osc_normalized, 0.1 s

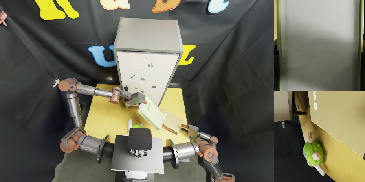R 245 -465 152, 43 82 -37, -25 -28 -93, 72. L 322 -27 518, 4 -68 -73, 2 -73 68, 39. Camera -87 17 1396, 51 2 -86, 6 -100 2

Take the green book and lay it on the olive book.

[-0.038, 0.242, 0.071, 0.231, -0.027, 0.002, -1.00, 0.000, 0.000, 0.000, 0.000, 0.000, 0.000, 0.03]
